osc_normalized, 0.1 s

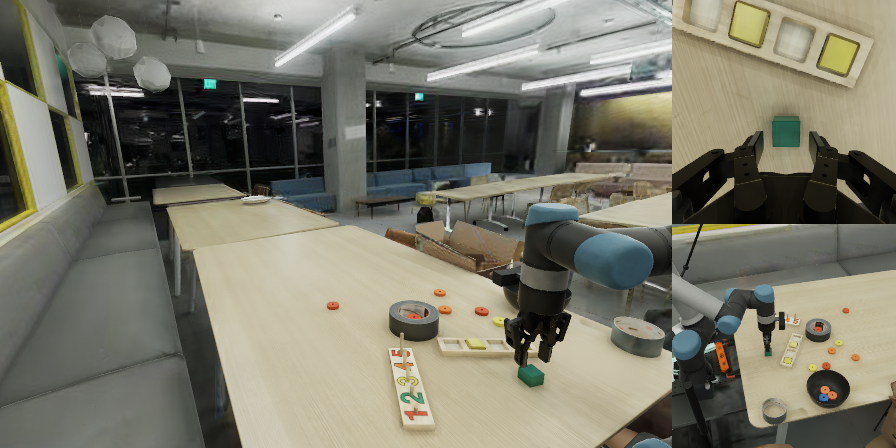R 321 -110 59, 0 0 -100, -52 -85 0, 46. Camera 195 563 477, 68 -69 -24, -72 -70 -3

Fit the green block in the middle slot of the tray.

[0.001, 0.000, -0.016, 0.000, 0.000, 0.000, -0.08]
